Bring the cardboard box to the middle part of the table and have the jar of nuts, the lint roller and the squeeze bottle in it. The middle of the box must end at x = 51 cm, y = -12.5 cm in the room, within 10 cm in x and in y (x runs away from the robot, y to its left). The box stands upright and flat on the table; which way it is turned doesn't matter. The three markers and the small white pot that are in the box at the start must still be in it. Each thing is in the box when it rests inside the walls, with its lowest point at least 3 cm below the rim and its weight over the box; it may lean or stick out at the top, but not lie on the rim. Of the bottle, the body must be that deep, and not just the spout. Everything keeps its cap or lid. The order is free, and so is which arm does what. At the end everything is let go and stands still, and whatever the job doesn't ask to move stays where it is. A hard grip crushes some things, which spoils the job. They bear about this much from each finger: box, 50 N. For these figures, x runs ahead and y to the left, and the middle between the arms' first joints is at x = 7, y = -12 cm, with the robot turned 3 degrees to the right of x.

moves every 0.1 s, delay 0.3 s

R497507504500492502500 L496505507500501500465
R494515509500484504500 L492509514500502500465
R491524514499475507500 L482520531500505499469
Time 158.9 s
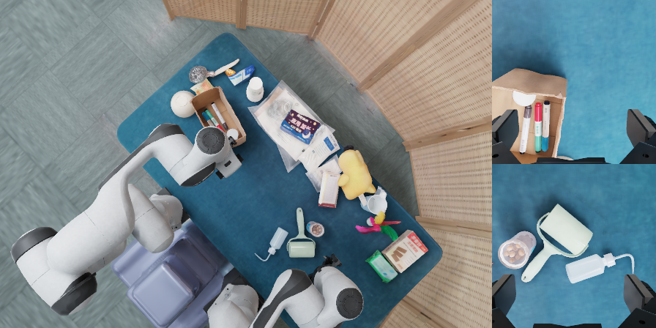C586 R557778179498600501423499436085e468692104 L475777275498600499424498436085e387692199

R488533519499469509500 L473530546501507500478
R488538521499466511500 L465541559500509500488
R488540522499464512500 L461548565500510500500
R488540522499464512500 L463550563500510500500
R488538523500464512500 L466549559500510501500
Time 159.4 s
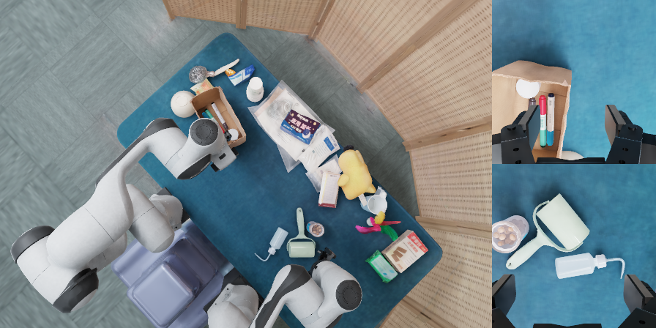C586 R555783182493600499440495420085e473690106 L471780283500600500421500438051e388691201

R489537524500464512500 L474548545500509502500
R489536524500464512500 L481546534500507502500
R490535525499464512500 L490539522501505502500
R490536525499464512500 L494532514501504502500
R490536525499464512500 L496522508501503502500
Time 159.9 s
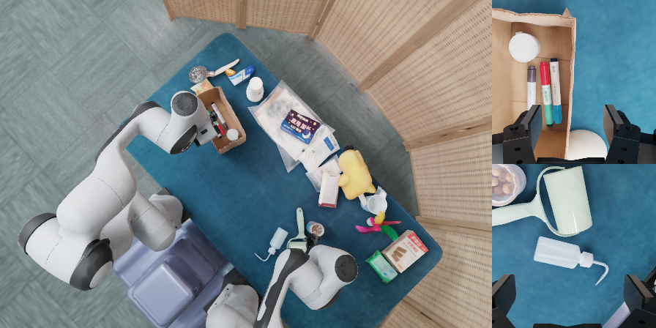C586 R550796189483598492483489402085e486685113 L459795304502600499416501446050e396686212

R490537525499464513500 L496514504501503502500
R490538524499464513500 L496508503
R491539524499464512500 L496505502
R491540522499465512500 L496505502
R490540520498464512500 L496505502
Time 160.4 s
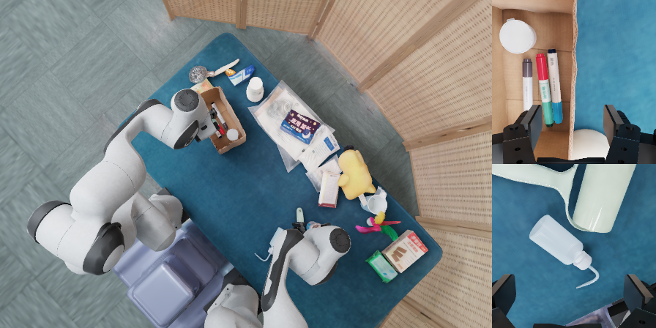C586 R546807195478596483525488404085e496683125 L458804307501600499415500447050e402684219

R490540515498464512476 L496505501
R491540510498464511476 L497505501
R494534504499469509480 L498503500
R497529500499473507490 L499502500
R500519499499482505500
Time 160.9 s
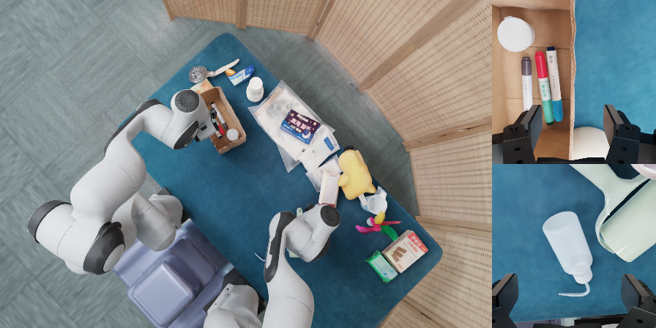C586 R541820202476592470569495428076e505685143 L457804308500600500414500449050e403684219

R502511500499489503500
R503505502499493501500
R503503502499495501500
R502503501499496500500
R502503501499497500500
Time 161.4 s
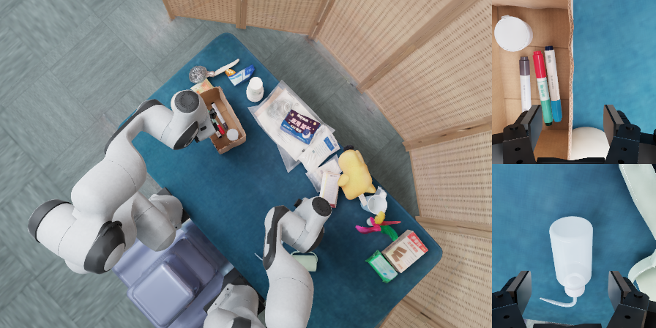C586 R539828202477590464585500447061e509688151 L457805308500600500414500449050e403684220

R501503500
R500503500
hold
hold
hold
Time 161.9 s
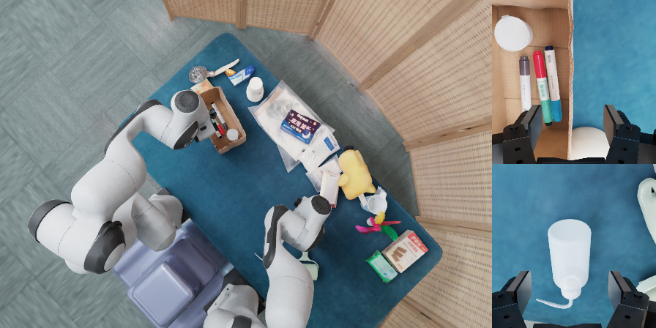C586 R540828202478590463586500449061e509688152 L457805308500600500414500449050e403684220

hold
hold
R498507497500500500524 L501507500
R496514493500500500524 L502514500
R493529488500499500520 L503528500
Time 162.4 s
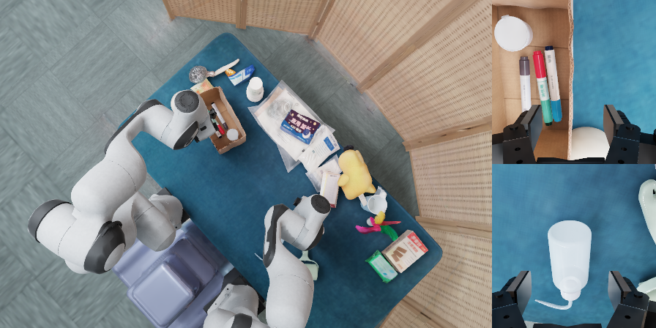C586 R540829202478590462587500450061e509688153 L457805308500600500414500449050e403684220

R490541483500499500511 L504539499
R488545481 L503542499
R489543482 L503541499
R491534487 L503532500
R493526491 L504525500
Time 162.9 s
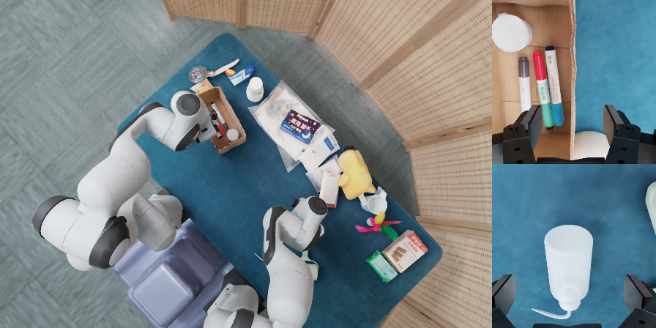C586 R539834200478590462587500450085e510689155 L457810308500600501414501449050e405684222

R495518494 L505518500
R495514495 L506515499
R496509496502500500460 L506510499498500498460
R496506497502501500460 L505506498498500498460
R497503498502501500460 L505503499498500498460
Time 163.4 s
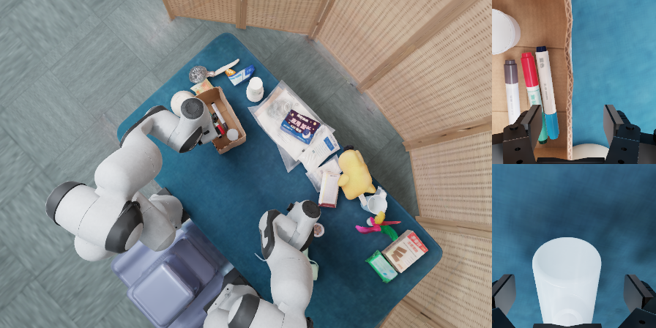C586 R536848195479589460587499451085e514693162 L457822308498600501413499450050e413684231

R497502498501501500460 L505502499499499498464
R497501498501501500460 L506501499499499498474
R497501498501501500460 L506501499499499498484
R497501498501501500460 L504502498498499498493
R497501498501501500460 L502502498
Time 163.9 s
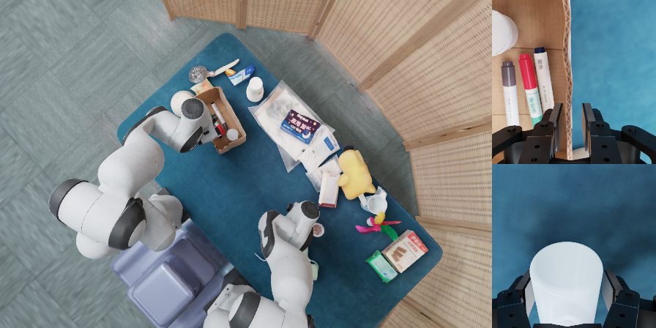C586 R536849195479589461587499451048e515694164 L457824308499600501413499451012e414684232

R497501498501501500460 L502502498
R497501498 L502502498
R497501498 L502502498
R497501498 L502502498
R497501498 L502502498
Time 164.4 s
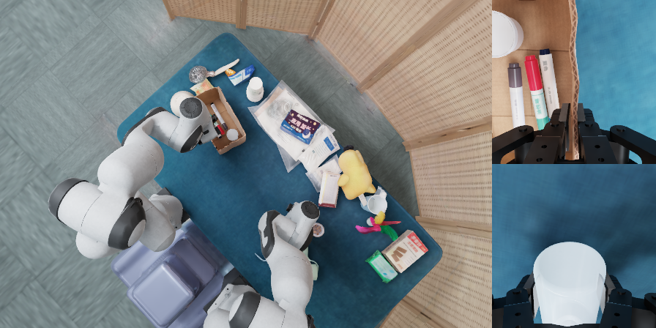C586 R536849195479590461587499451043e514694163 L457824309501600500413501450005e414684232

R497501498 L502502498
R497491499 L502496498
R498481499 L502490498
R499467500 L502482498
R499455500 L502474498
R499454499 L502471498
R500458498 L502470499
R499470496 L502475500
R499482493 L501481500
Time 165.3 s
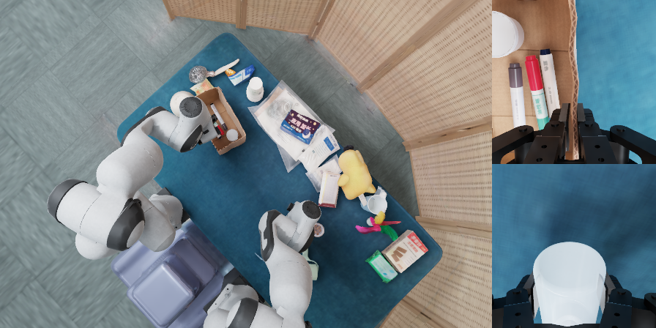C586 R536843196479590461587500451043e513692160 L457822308501600499413500450005e413684232

R498490492 L500485500
R498494491 L500488500
R499494492 L500489500
R499494493 L500489500
R500493495 L500489501
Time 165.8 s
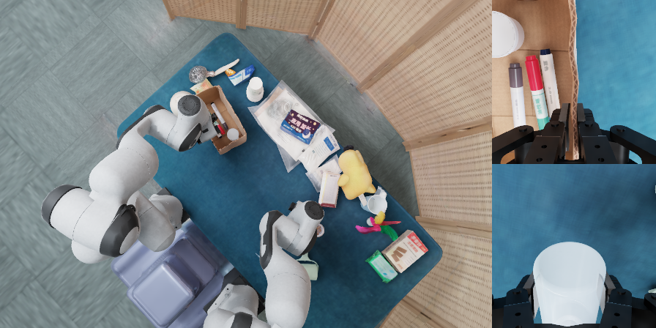C586 R536836197479590463587500451043e509689153 L458818308502600499413501450005e410684228

R500494497 L499491501
R500496499 L498495501
R499498499 L497499501
L497501500
L498503500
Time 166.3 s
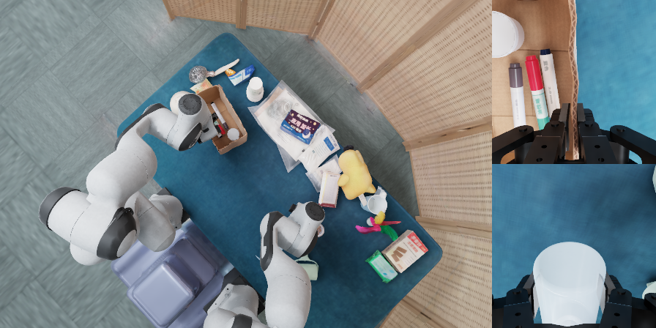C586 R536835196478590462587500451043e509688152 L459815308501600499413501450005e409683227

L499503499
L500503499
L500503499
L500503499
L500503499
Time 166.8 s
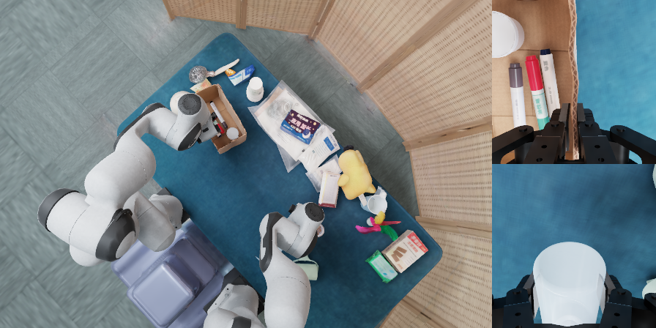C586 R536834195478590462587500451043e509688151 L458815308501600499414500450005e408683226

L500502500
hold
hold
hold
hold
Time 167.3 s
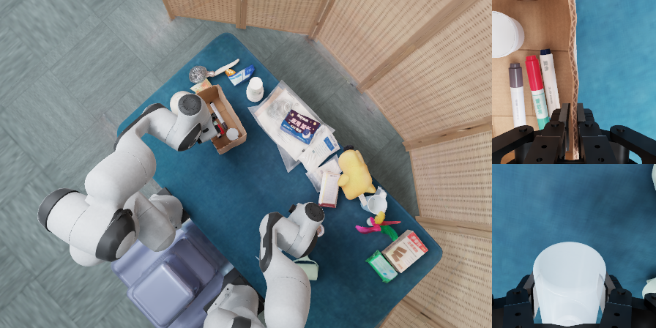C586 R536834195479590462587500451043e509688151 L458815308500600499414500450005e409683226

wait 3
R504493502502500500490 L505500493501497500496
R507486502504501500490 L509500485501494500496
R514468503508502500490 L517500466501488500496
R520452504512503499490 L524499450501483500496
R525435503515503500490 L532497434501478499496
R526423501518503500490 L539495425502474498496
R523423500518503501490 L546494422501470497496
R519427500518503501490 L550494422501467496496
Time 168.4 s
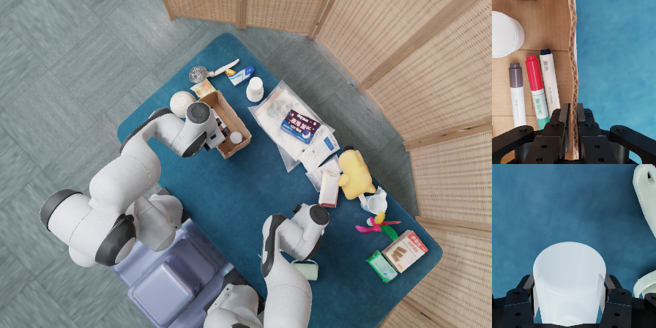C586 R541828197480592467585500448043e506686145 L463817299498600499421498439005e409683224

R512439500516502502490 L554494426500465496496
R508450501514501503490 L556495430500464497496
R504464501511500503490 L558496434500464497496
R502474502508499503490 L561496436499464497496
R499485502506498504490 L565496438499464497496
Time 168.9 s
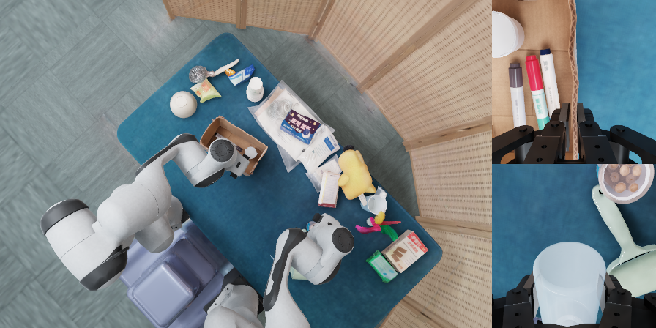C586 R551803197482597486583507444043e497683125 L481816272498600501450500413005e407684215

R496491502504498504490 L568498439498463498496
R495495502503498504490 L565501443497466498496
R495496502503498504490 L562504447496468498496
R495496502503498504490 L549513459495475499496
R495496502503498504490 L537522470495482499496
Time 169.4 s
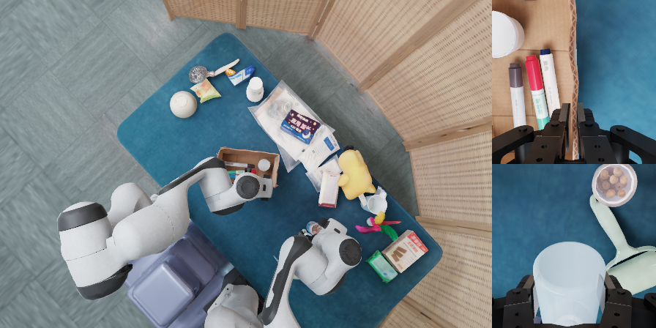C586 R553796197483598492582509444043e493684119 L502815249500600504493504400005e412684212

R497496501503498504490 L523525485496489500496
R499496500502499502490 L513525495497494501496
R500497500 L507520500498497501496
L506515502
L506509501
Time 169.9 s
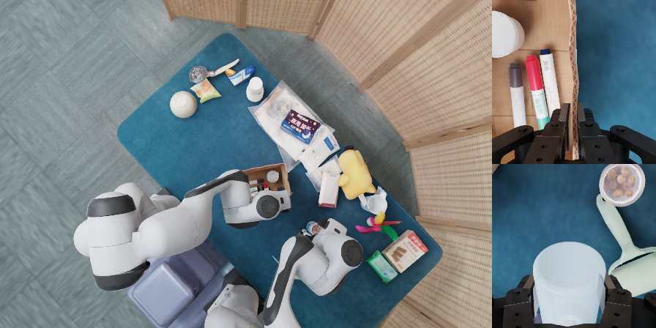C586 R552795198481598493583513445043e493684119 L516819235501600501519501402005e424684217

L505504501
R500500500 L500500500
hold
hold
hold
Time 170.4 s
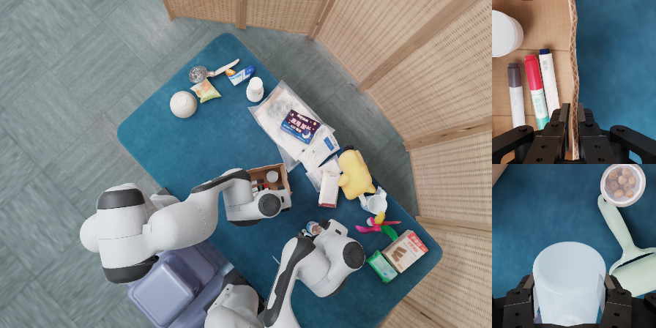C586 R552794198480598494583514445043e493684118 L516823235500600500520500402005e429685221

L500500500500500500531
L500500500500500500531
L500500500500500500528
L500500500500500500519
L500500500500500500510
hold
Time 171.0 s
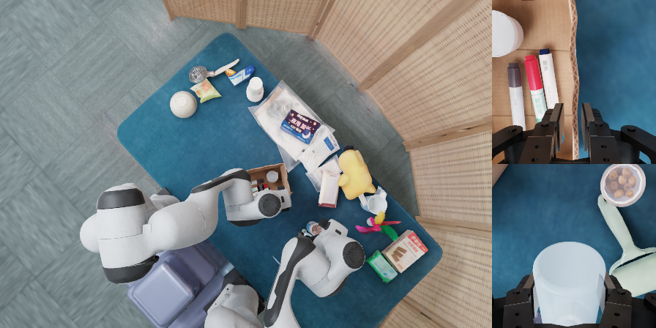C586 R552794198480598494583514445043e493684118 L516823235500600500521500402021e429685221

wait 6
L500491500
L500482500
L499461500
L497443499
R496500507501500500490 L488428507500501501540
R491500515 L479419514500502500540
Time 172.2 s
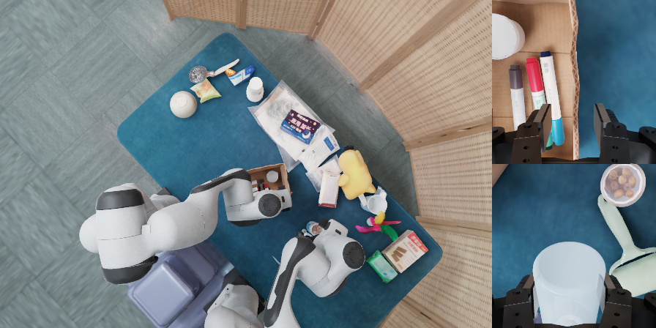C586 R552794198480598494583514445043e493684118 L517822235501600501521501402035e428685220

R481499531503501500490 L462430529499502500540
R473499546505502499490 L448445539498503500537
R466500560506503499490 L438463547498503500528
R462502569507504499490 L432478551497502500519
R460503573507504499490 L430485552497502500510
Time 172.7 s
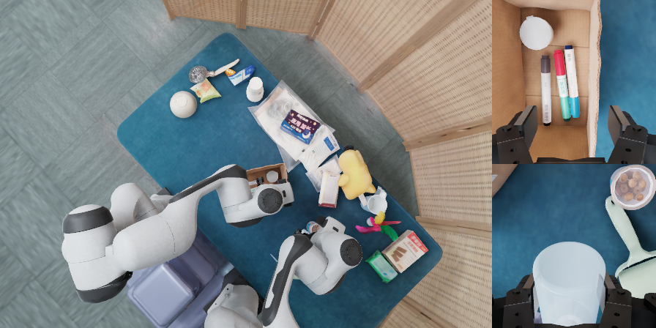C586 R550794200480598495583514446043e493684118 L515801241500600503523502403057e413684210

R461504575507505499490 L429487553498503501500
R462505575508505499490 L430487553499504501500
R463505576508505499490 L432486552500504501500
R467505571507505500490 L437487547499504501500
R470505567506505500490 L442488543499504501500
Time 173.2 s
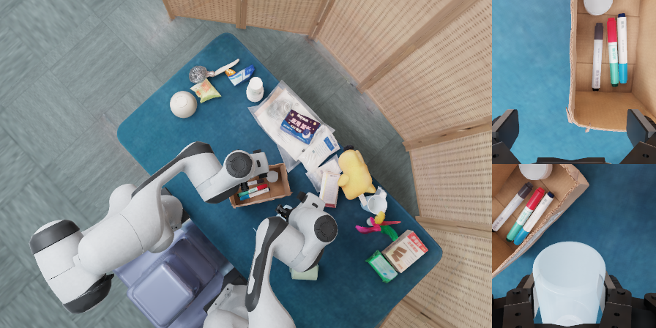C586 R535792223481598503583518446043e494683124 L495790262501600501524501403085e398687202

R476506557505504500490 L451490534499504501500
R481508550505504500490 L459492527499504501500
R489512536504504500490 L470494517498504501500
R495515525503504501490 L477495511498504501500
R500513516502503501490 L485496504498504501500
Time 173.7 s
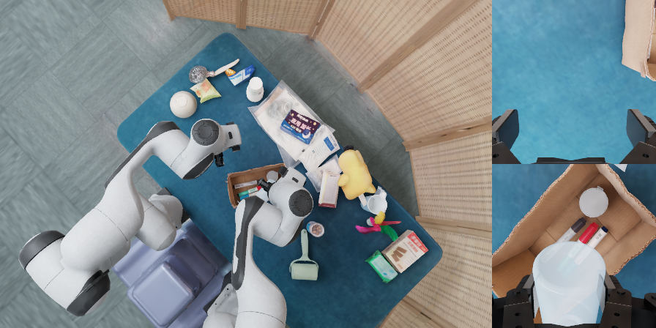C586 R519792248483598512582521446043e496684136 L472785285501600502524502403085e394690198

R503510511502503501490 L490496500498504502500
R503506509502503500490 L493497497498504502500
R503503508502502500490 L494497497498503502500
R502502508502502500490 L494497497498503501500
R502502507502502500490 L494497497498503501500
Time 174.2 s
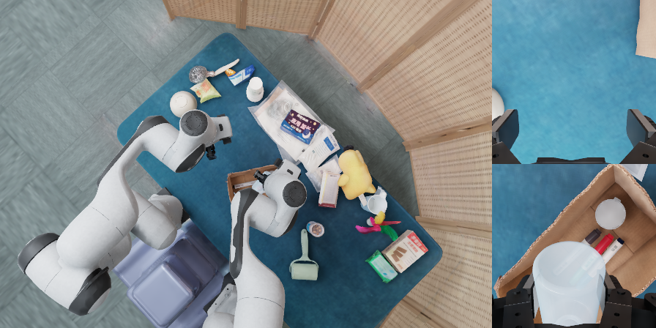C586 R517795254483598514581522445043e498684141 L467784290501600502523502403085e394690197

R502503506 L495497497498503501500
R501503504 L497498498
R501502502 L499499498
R500501501
L501500499
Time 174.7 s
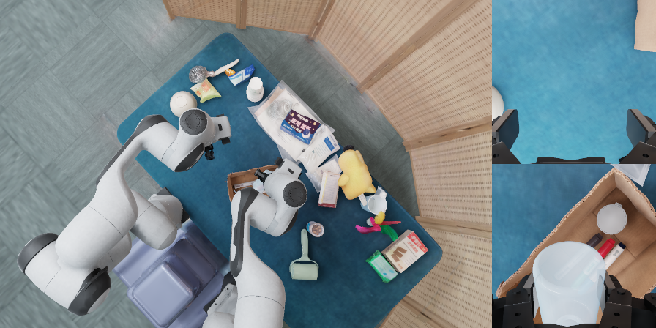C586 R517795256483597516580523445043e498685142 L465783289500600501521501402085e394690197

hold
hold
hold
hold
R499509499500498500490
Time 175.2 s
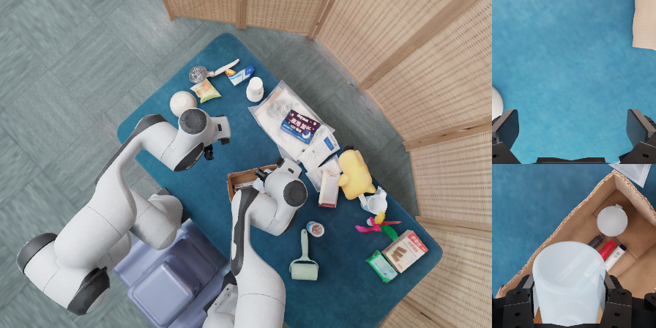C586 R517796256483597516580523444043e498685143 L465783289500600500520500402085e393690197

R498518498500497500490
R498531498500494500490
R497542497500491500490
R498549496500489500490
R498551497500489500490
R499551498500491500490
R500550498501493500490
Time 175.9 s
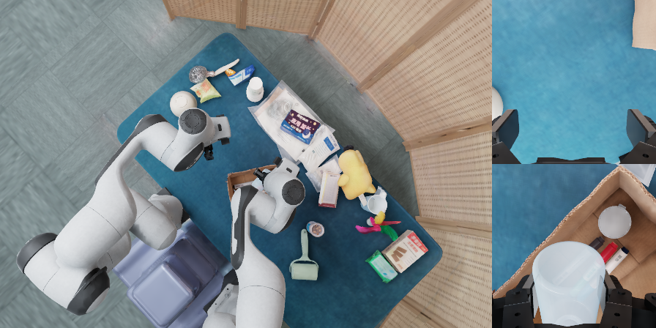C586 R517801257482597515581523446043e499685146 L465783289500600500520500402085e393690198

R500549498501495499490
R501548498501496499490
R501544497501496499490
R501539498501496500490
R501530498501497500490
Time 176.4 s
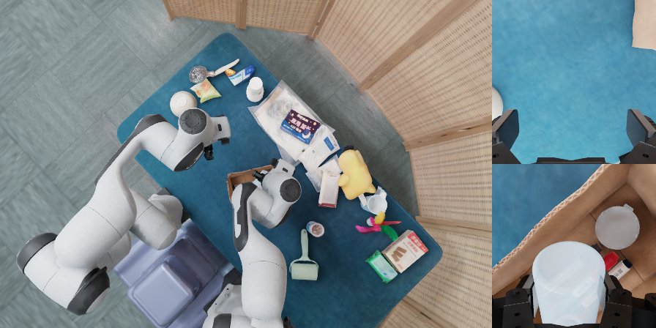C586 R516821256481597514584523451043e503690158 L465783289500600500520500402085e393690198

R501523498501497500490
R502517499501497500490
R502513500501497500490
R503509500501497500490
R503507500501496500490
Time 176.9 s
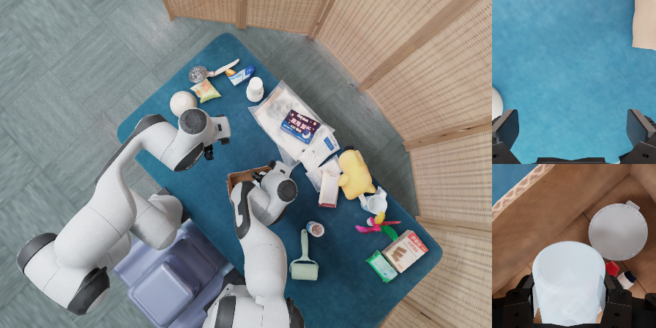C586 R516834256481597513584523451043e506694167 L465783289500600500520500402085e393690198

R503504501501496500514
R503503501501497500512
R503502501501497500512
R503502501501497500506
R503502500501497500500
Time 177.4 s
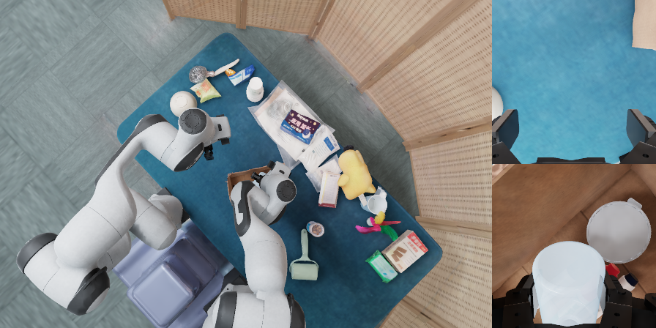C586 R515837256481597513584523452046e506695169 L465783289500600500520500402085e393690198

R503502500501497500500
R503502500
R502501500
hold
hold
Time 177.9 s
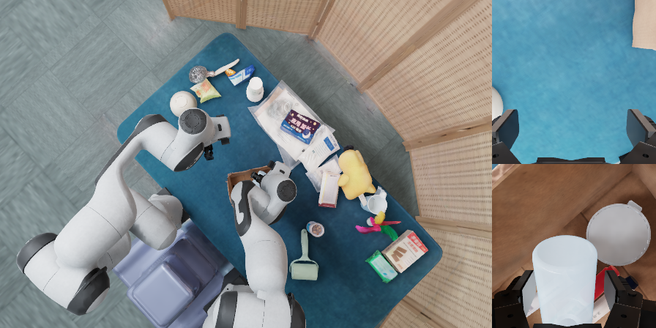C586 R516837256481597513585523453055e507695169 L465783289500600500520500402085e393690198

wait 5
R500491498
R500482497
R500466493
R500451489
R500440484
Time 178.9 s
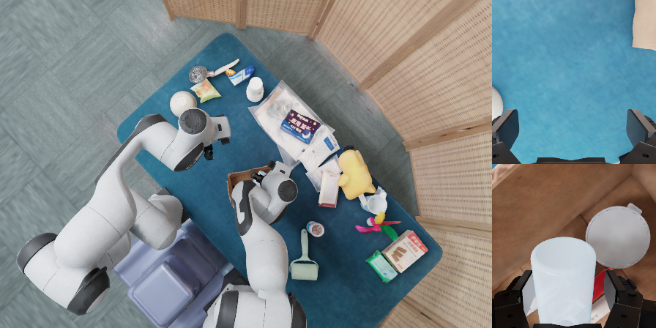C586 R516837256481597514586523454055e507695168 L465783289500600500520500402085e393690198

R500434479
R501439477497505498500
R501446475496509498500
R505457472494519498530
R509466471492528499530
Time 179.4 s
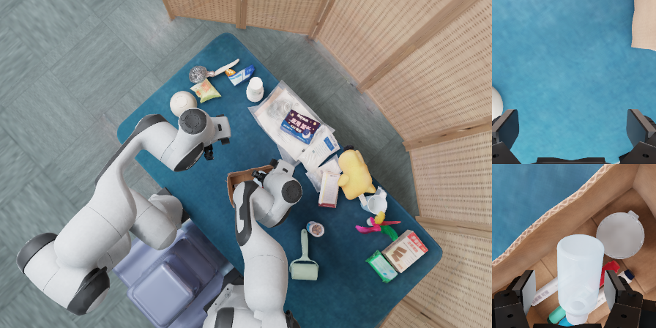C586 R516822257479597516586526456055e504690159 L465783289500600500520500402085e393690198

R519473465491534499526
R527477460491536498517
R538481451490537498508
R545483445491538498500
R552487438491537499500
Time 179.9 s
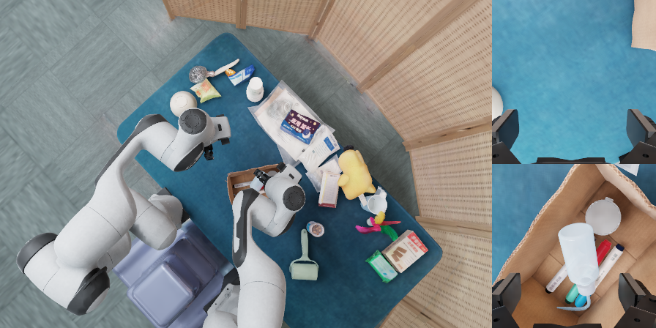C586 R520807253484597517571524434081e500686146 L465783289500600500520500402085e393690198

R555490434492535499500
R553493435491536499500
R550495437491536499500
R546496441491537499500
R544497443491537499500
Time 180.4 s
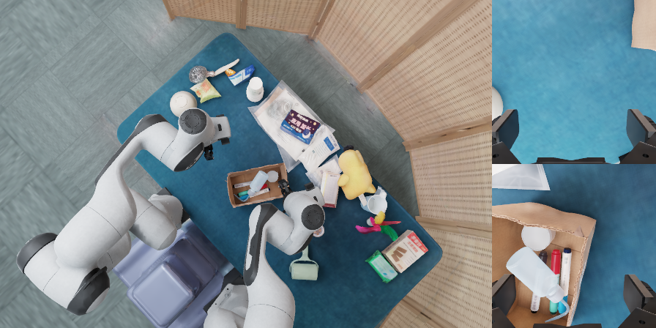C586 R536803239490598515539518410085e498684137 L465783289500600500520500402085e393690198

R545499442491537499500
R546502441492537499500
R541508446492537499500
R535513451491537499500
R522521464491536500500
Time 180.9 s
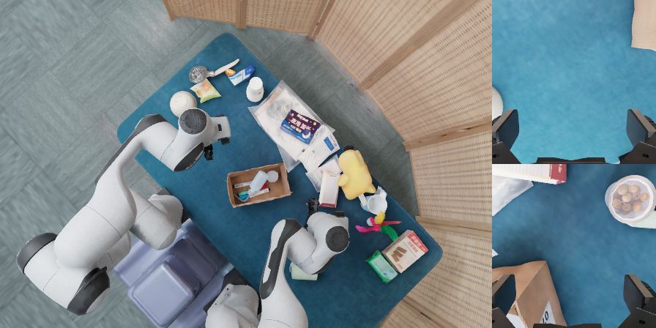C586 R559803219497599510491510401085e497683132 L465783289500600500520500402085e393690198

R513528475491535500500
R505528485493525499500
R502525491495515499500
R499517494497508498500
R499509494497505498500
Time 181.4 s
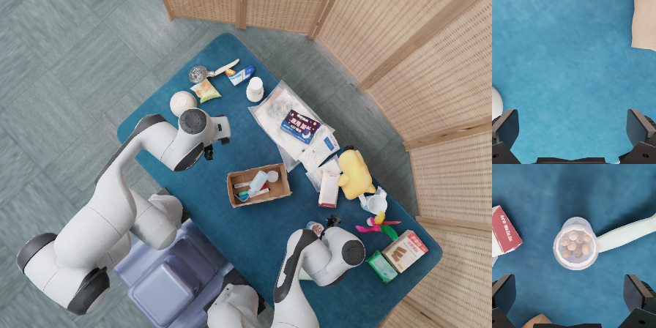C586 R571808206499600504450503413085e500684132 L465783289500600500520500402085e393690198

R499504494497504498500
R499501493498503498500
R499500493498503498500
R499500493498503498500
R499500494498502498500
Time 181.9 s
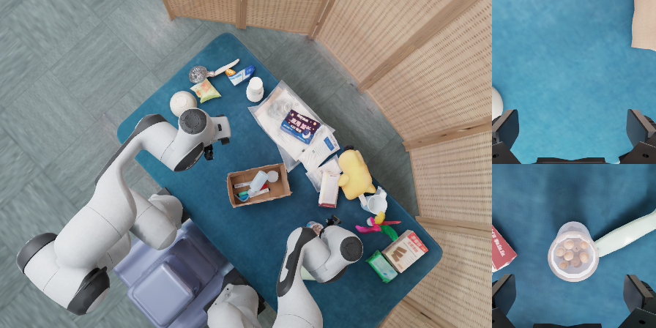C586 R572813205498600502443501418085e503684136 L465783289500600500520500402085e393690198

R498500495
R498499497
R498498498
R499498499
R499498500
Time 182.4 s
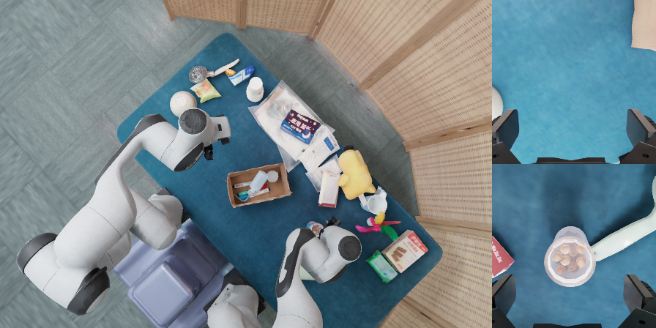C586 R572814204500600500442500419085e503684136 L465783289500600500520500402085e393690198

hold
hold
hold
hold
hold
